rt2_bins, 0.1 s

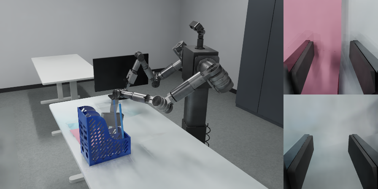R 514 -326 179, 43 5 -90, 10 -100 -1, 31. L 661 180 17, 20 8 -98, -90 -39 -21, 32. Camera 615 1835 913, -10 -93 -34, -99 11 0

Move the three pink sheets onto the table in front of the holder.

0 128 128 128 128 128 128 155 128 128 127 128 128 128 212
